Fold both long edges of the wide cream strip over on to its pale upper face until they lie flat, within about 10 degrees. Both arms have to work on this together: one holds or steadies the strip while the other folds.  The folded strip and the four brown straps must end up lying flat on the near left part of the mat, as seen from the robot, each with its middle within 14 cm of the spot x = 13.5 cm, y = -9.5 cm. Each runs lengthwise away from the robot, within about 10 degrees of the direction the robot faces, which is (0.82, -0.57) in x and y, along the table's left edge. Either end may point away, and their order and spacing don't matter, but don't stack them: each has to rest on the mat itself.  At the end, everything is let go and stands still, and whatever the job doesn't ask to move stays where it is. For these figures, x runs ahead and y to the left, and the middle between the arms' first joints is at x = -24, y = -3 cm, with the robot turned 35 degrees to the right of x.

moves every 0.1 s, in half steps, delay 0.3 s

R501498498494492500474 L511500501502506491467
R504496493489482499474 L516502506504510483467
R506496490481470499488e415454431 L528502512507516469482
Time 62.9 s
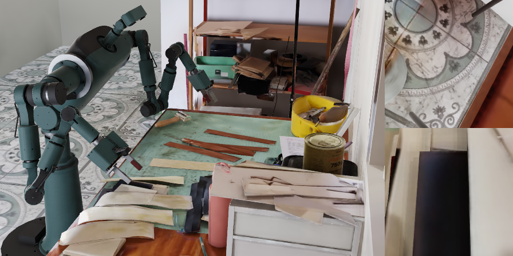C522 R457703653574564479473500404086e371721654 L524712854553584487529467410086e461721866

R507494486475462498500e392430414 L536504514511522460500
R504494484471458499500 L536506514510524458500
R506492482470456497500 L538506513510524456500
R506494484473456499500e379284361 L537506516512524458500
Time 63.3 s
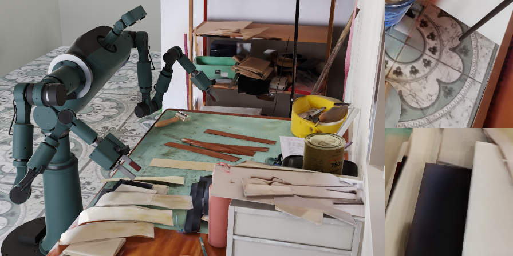C522 R458701652578561486490489401063e360713645 L531710855567572483513466407056e451724873

R504496483471456501500e418252378 L536508514510526458500
R507494486467452500500 L536506512510526458500
R505496488469454500500 L537506509510526456500e443464584
R505496486471454499500 L530502513515532467500
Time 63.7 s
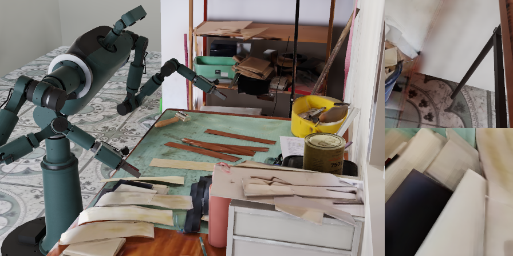C522 R460700649582558500522468408062e338682624 L540709857585546473483474405055e427725889

R503500487471454501500e537338476 L519498512520538481500
R511504518479472514500 L499494511526538506500
R514514546486490526500 L479492507530536528500
R519508559500514527500 L470492503529534534500
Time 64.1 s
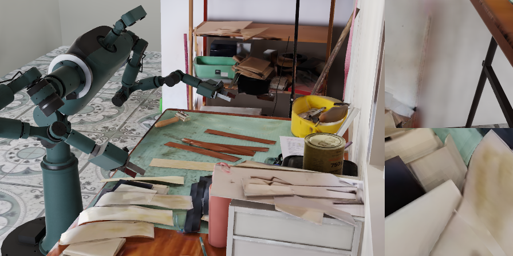C522 R461698645580558514550448431062e337640611 L548709860587525456457492410055e420713912

R517508570513536526500 L468490502530532536500
R517506570513540526500 L466494502532530537500
R517508568515538527500 L465492500531528540500
R516508570515540527500e687464531 L469488483531524540500
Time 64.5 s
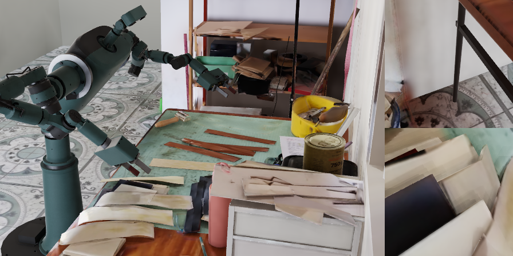C522 R464700654568572510557455431062e361623604 L545705862567547443435500424055e436681943

R515508568515542527500e671474548 L473488468530522538500
R514512573516542529500 L487496431527508532500
R514510573515542527500 L500500395523496525500
R514508571517542525500 L505512389519490518500e618314355
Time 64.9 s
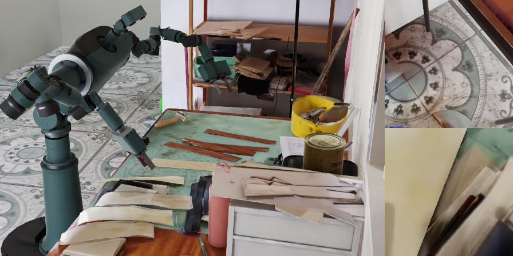C522 R468702667554584498538474411062e400612607 L539703860538576447422495437055e456652945

R513508569517542527500 L507518389518486514500e598364339
R515506568515538525500 L507518389517486512500
R514508565514538523500 L508518385515486511500
R508506548512526516500 L509518386515486511500
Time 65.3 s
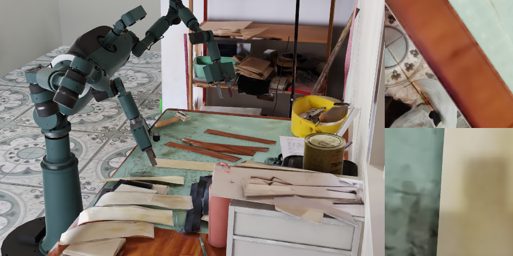C522 R470704681534594494509490401062e426607621 L540702839527588460427491433055e482613923

R504504534509516510500 L507520387516484513500
R502500518504508507500e508482523 L506518385516484513500
R503498505e498476517 L509516388513482511500e531536367
R502498501 L505520389514482513500e523550370
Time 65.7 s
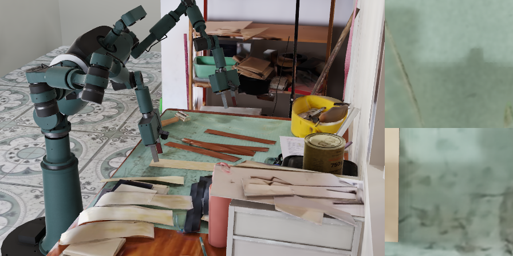C522 R473706692519598496487499401062e438607631 L544704814524593472436493423055e495601889

L505520387514484513500
L504520392516486513500
L503518396513486511500
Re496486507 L497518420509488510500
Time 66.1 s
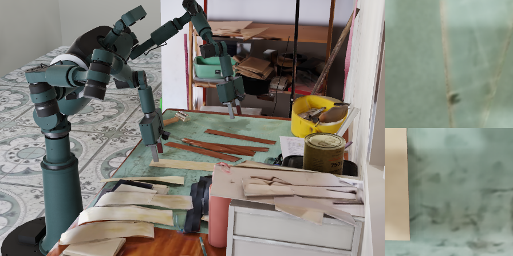C522 R473706693517599497485499401062e438605633 L547706790520597484449496414055e500607860

Re496484509 L493518448508494506500
L490516478505498505500
L490510494
L494506500
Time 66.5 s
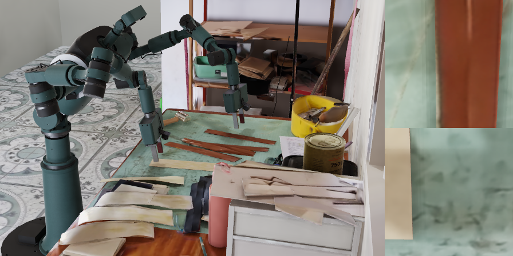C522 R473706694517599497485500401062e438604634 L549708771514599492457499410055e498620835

L494506501
L494504501
hold
hold
